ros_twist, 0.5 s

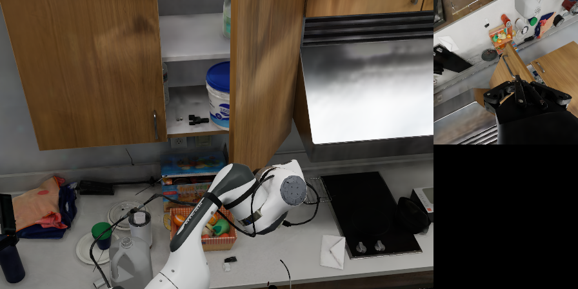R 326 -282 652, 70 38 -60, -11 90 43, 0. Camera -816 -408 1701, 76 15 -63, 19 -98 0

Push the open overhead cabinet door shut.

twist: {linear: {x: 0.109, y: 0.016, z: 0.045}, angular: {x: 0.15, y: -0.13, z: 0.02}}
gripper: {position: 0.000}
